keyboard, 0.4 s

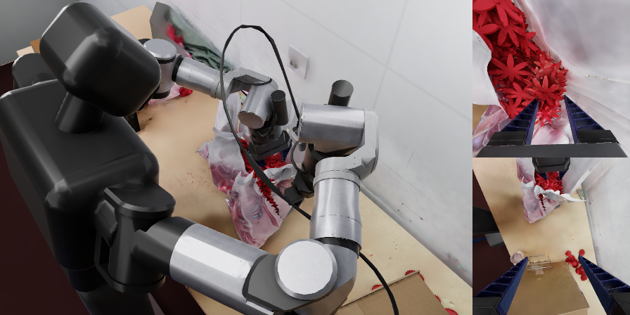R 179 796 584, 1 96 28, 92 -12 38, 103. L 111 1015 862, 18 97 16, 91 -23 34, 53. Camera 1141, 0 75 66, 100 0 0

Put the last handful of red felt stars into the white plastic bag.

L> d1 f7 w2 x40
